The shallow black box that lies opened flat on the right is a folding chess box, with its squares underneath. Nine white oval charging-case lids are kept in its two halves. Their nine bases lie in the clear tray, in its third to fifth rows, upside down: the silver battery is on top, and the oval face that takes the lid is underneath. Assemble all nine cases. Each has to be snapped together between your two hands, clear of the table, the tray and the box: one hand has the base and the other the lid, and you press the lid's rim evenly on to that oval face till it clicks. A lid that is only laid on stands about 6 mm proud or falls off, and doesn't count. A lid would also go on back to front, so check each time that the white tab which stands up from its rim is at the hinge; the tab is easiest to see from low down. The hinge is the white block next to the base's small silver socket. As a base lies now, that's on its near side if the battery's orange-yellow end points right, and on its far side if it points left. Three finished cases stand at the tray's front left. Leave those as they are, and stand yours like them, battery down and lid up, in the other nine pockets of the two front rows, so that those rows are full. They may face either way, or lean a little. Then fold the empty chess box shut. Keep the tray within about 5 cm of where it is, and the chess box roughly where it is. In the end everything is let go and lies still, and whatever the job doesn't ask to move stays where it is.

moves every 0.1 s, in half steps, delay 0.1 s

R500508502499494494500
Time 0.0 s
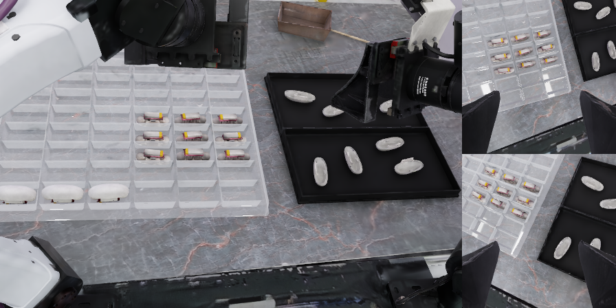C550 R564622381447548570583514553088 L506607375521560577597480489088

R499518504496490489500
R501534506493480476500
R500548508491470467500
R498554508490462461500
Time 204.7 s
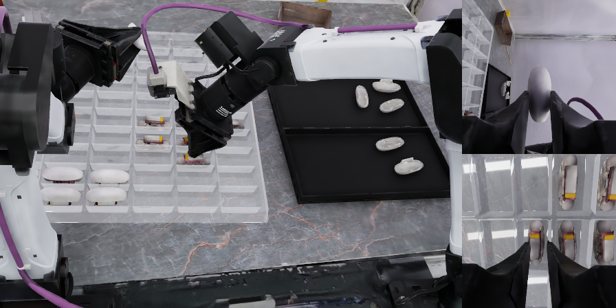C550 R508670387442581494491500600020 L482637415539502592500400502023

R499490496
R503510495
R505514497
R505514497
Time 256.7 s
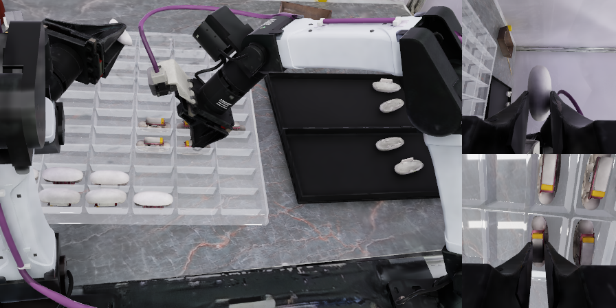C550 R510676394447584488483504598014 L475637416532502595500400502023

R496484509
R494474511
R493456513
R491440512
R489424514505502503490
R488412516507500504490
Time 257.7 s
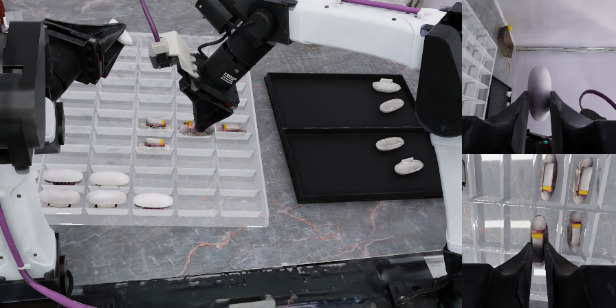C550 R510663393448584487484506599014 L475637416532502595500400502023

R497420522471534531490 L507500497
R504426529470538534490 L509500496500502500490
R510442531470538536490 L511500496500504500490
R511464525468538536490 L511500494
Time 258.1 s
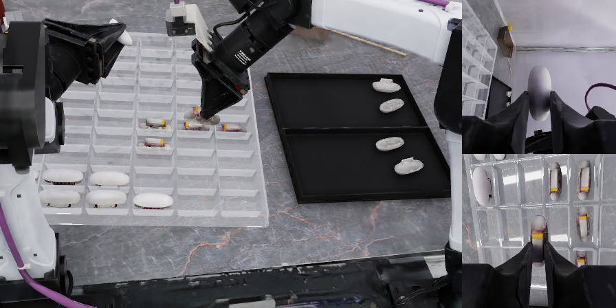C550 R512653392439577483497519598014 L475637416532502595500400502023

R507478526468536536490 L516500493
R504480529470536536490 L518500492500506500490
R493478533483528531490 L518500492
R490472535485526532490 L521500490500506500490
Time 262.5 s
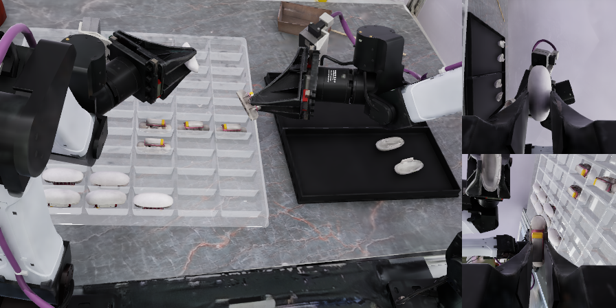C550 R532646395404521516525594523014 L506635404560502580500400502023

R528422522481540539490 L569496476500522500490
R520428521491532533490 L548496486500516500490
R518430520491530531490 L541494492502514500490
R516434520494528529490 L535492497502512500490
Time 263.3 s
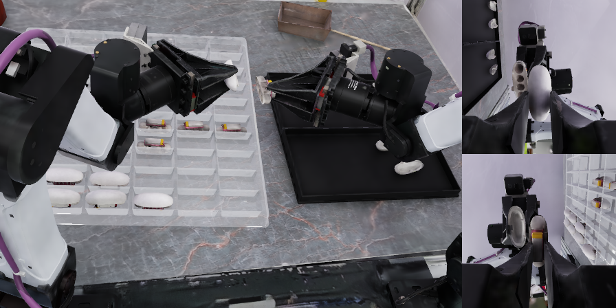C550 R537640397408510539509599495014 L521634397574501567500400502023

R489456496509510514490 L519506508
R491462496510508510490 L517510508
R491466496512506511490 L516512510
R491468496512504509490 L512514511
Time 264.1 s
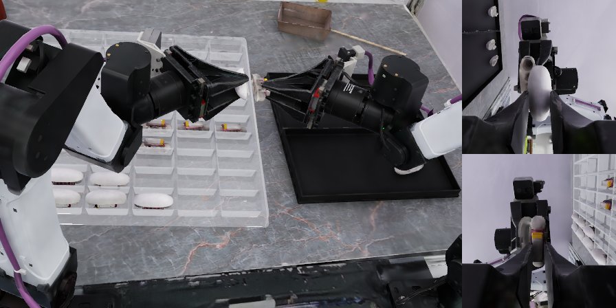C550 R535639396410507542505600493014 L525636395577503563501400503023

R496480501509504506490 L503504515
R496480501509504506490 L501502515
R496480501509504506490 L499502514
R496480501509502506490 L499502514
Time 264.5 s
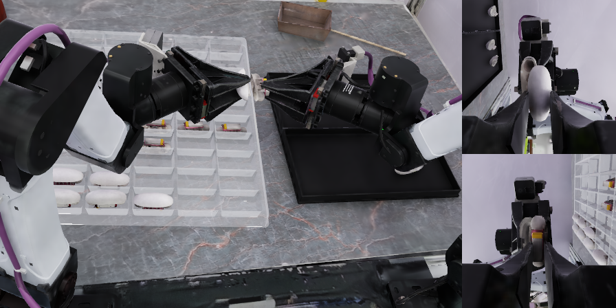C550 R534638396410506543504600494014 L526636395577502563501400503023

R498482500507502506490 L499502514
R500488502505502503490 L499502514
R500494502 L500498510
L500494508
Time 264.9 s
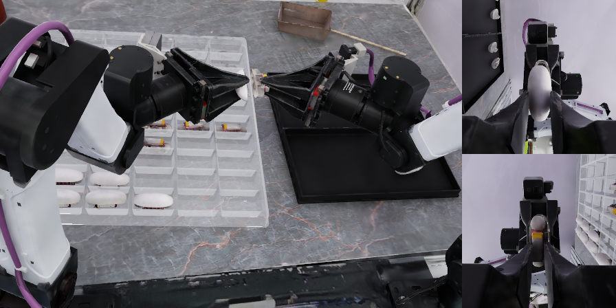C550 R534636396410503544502600497014 L526638396576503565501400503023

L501490504
L501492504
hold
hold
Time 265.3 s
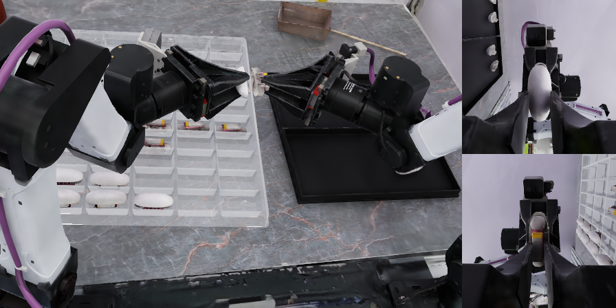C550 R534636396410502544501600498014 L526637397576501565500400502023

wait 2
R498502498 L502502498
R497502497 L502502498
R495502495 L505502497
R497502497 L505502497
R495502495 L507502495500502500490
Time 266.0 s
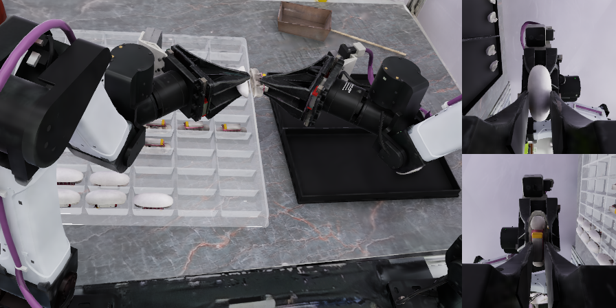C550 R533636395410502544501600498014 L526637397576501565500400501023

R495500495500498500490 L509502496
R493500492 L512500492500504500490
R490500488500494500490 L514498491
R486498479500490500490 L520498484502510500490
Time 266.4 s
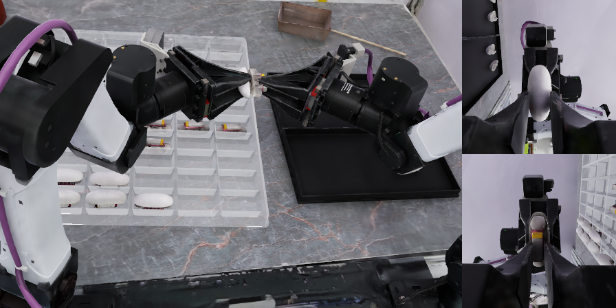C550 R533636395410502544501600498014 L527637396576501565501400502023

R480498471500486500490 L525498477502514500490
R472496457502478500490 L538496465502522500490
R464494441502470500490 L549496451502530500490
R467492446502472500490 L545494454502528500490
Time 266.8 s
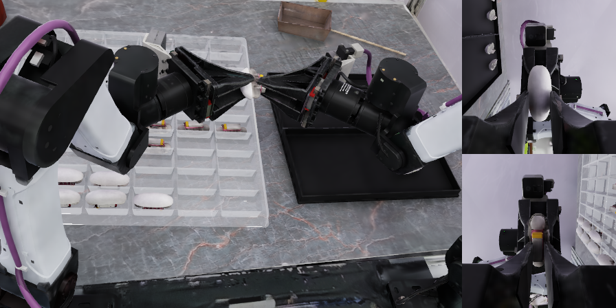C550 R532636395410502544502600498014 L527637396576501565500400502023

R469494446502472500490 L544494456502526500490
R477496462500480500490 L532496468502520500490
R483496474500486500490 L523498478502514500490
R486498479500488500490 L518498483502510500490
R491498486500492500490 L513498488502506500490
R495500493500496500490 L508500493502504502490
R498500498500498500490 L502500498502500502490
R502500502500500500490 L500500502500498502490
L500500502
R503502505500502500490 L495502503
R507502508 L493502505500496502490
R507502506 L493502505
R505502505 L493502505
R503502503 L495502503
R504502501 L495502503500498502490
R503502503 L496502501
R502500500500498500490 L498500500500500502490
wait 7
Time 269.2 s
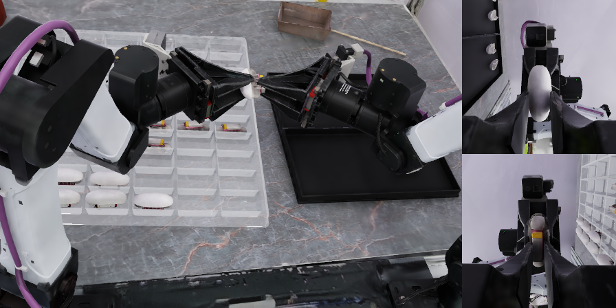C550 R532636395410503544502600498014 L527637396576502565501400502023

hold
hold
hold
R502498502 L498500500
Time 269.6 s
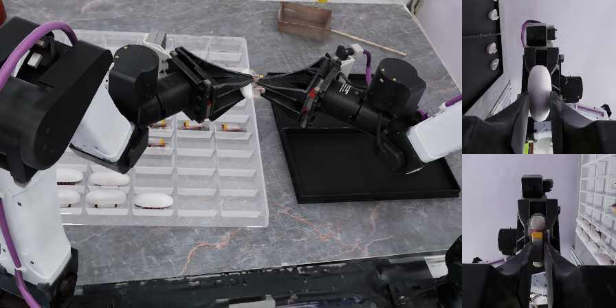C550 R532636395410503544502600498014 L527637396576503565501400502023

R503498503500502500490 L496500501
R503498503 L498500502
R502498502 L500498500
hold
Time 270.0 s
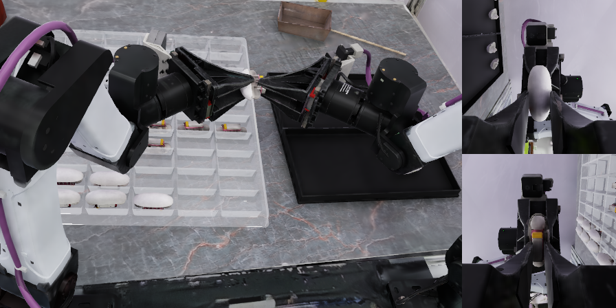C550 R532636395410503544502600498014 L528637396577503564501400502023

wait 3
R502498500500500500524
R500500500500500500524
R500498500500500500522
hold
hold
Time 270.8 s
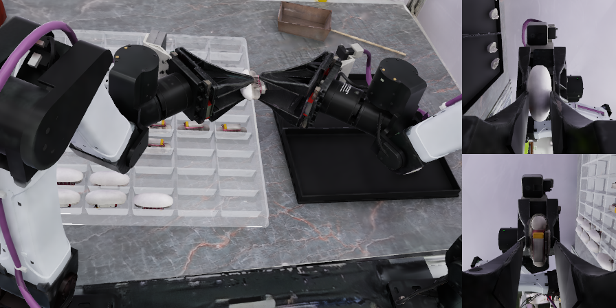C550 R533636395410503544502600498036 L527637396577503564501400503023

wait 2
R513500507 L489498502504502501490
R524500513 L480500506
R547508520499496487500 L471504500512510511490
R559516519499490475500 L469510493519520518490
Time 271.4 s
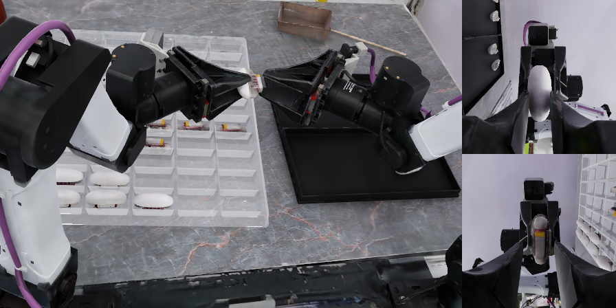C550 R535636397411502546502600498036 L526637397576503565502400502023

R565526510500482461506 L476516480525530528490
R563534503500476453506 L484520472526536532490
R557542500499470447511 L488526463527540537490
R560552495496468442507 L489530459527542537490
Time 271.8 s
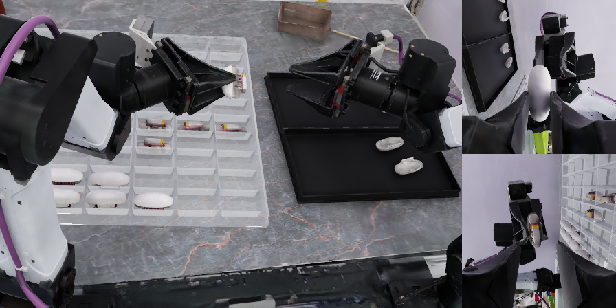C550 R546637402412515544516599500042 L520638397581505558512401490023

R563558491493468439511 L486534460526542538490
R568560486491468439506 L484536460526542538490
R571560483490468441511 L484538460524542540490
R574558481490468441507 L481540457524542538490
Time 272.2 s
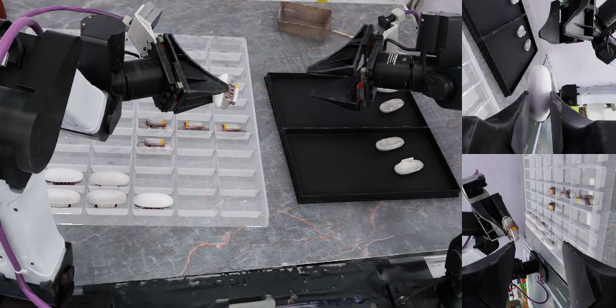C550 R557641406415538537542591503054 L518640394588511546526408472023

R574564479488468440510 L481542457523542538490
R576568480486470440506 L477546454521542537490
R580566482486472440516 L478546452518542539490
R583562487489474438513 L477546448519542537490
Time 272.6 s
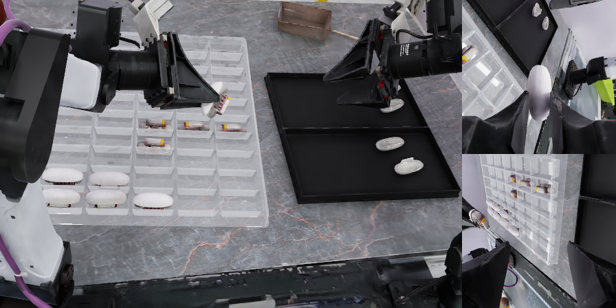C550 R566645406423557529561578508064 L515642392591521535536418456023

R584556490491474439509 L475544445519542537490
R586554492491474439500 L474544441517542536490
R590552493491474439500 L474542441515540534490
R591550497491476439500 L473544443515540536490
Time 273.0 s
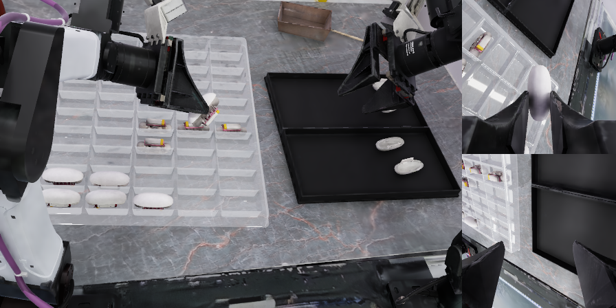C550 R577651407439576522579559515076 L512645390591534524541434438023

R591548497491476439500 L473550445513538536490
R590544499491478439500 L472550449512536537490
R592542501491478439500 L472552451512536537490
R593542504491478439500 L472554451512536539490
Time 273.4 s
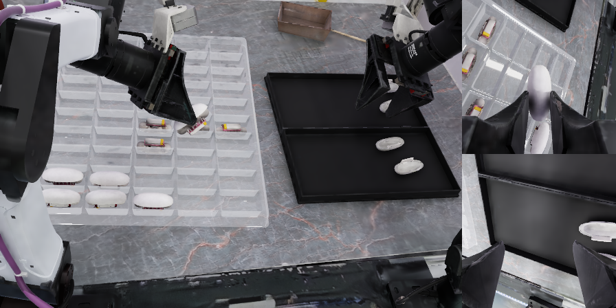C550 R590657409463591517592532524076 L508648386586548515540454421023

R589544503490478441500 L474552449512538539490
R583546504492480443500 L478548450512538537490
R561544501492482453500 L478544450512538537490
R543542499494486464500 L475540454514538538490
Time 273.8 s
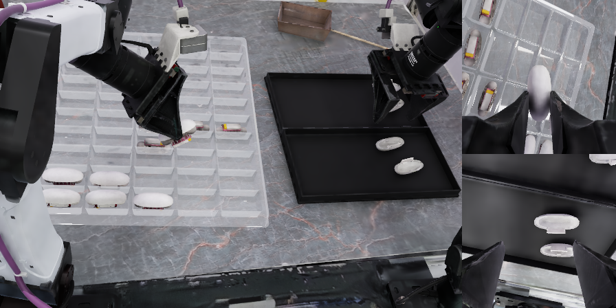C550 R600661410484598514594511531076 L504652382579561510535470411023

R525534497493490476500 L475534454516538538490
R511528496493492484500 L475530456518538539490
R504526491492494490500 L477530456515532534490
R503526488489494494500 L481534457508528528490
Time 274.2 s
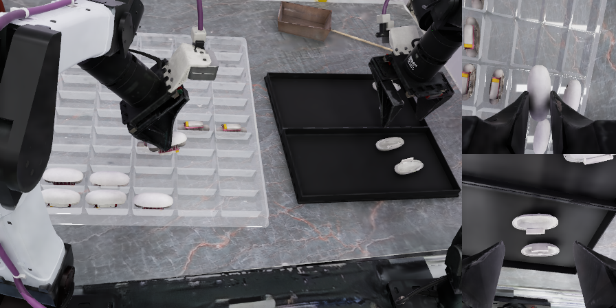C550 R605663412496599515594499534076 L501656380566575507522490403023

R501526488489496494500 L481542455501522525490
R499526487489496496500 L485542456496516520490
R499522487491496496500 L491542457493514515490
R498514489492498498500 L494538462492510510490
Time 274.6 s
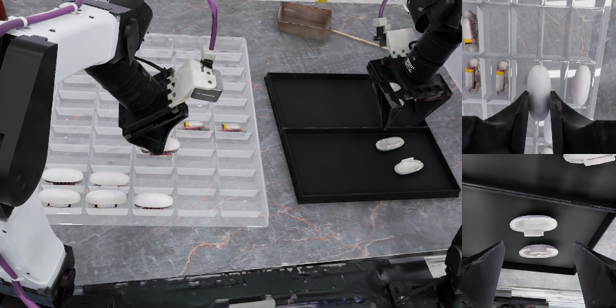C550 R606665411498599513593498535076 L498659378558581508513501401023

R502504492 L499538467492510509490
L500536469490508506490
L502530470491506504490
L502526472489504502490
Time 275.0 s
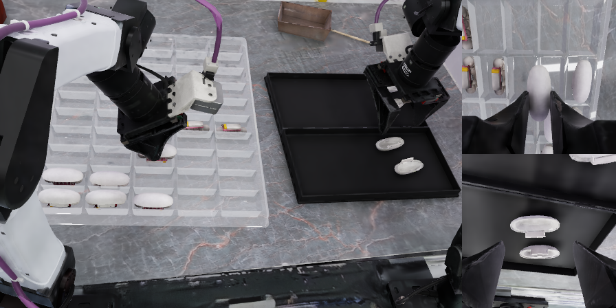C550 R605667411498599511593498536076 L497661377555583508510503401023

L502524470487504501490
L502522470487504501490
L503522468487502501490
L502520470487502501490
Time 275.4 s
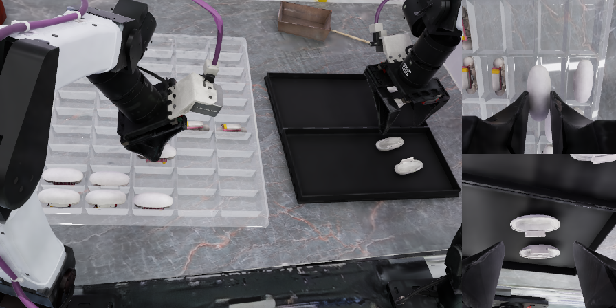C550 R605667410498599511593498536076 L497662377555583507509503400023

L501514478490502500490
L501506488492500498490
L500504492494500499490
L501502494
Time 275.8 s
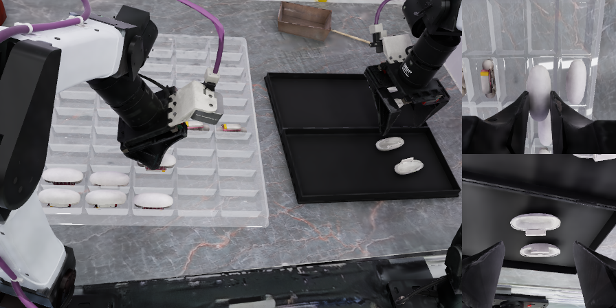C550 R606667410498599510593498536076 L498663375554584505508501400023

L501502494
L501502496
hold
hold
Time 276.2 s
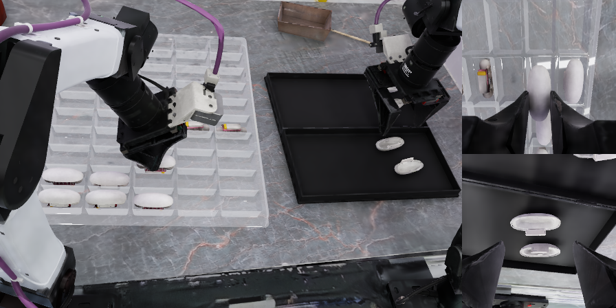C550 R606667410498599510593498536076 L498664374554584504508500400023

hold
hold
hold
hold
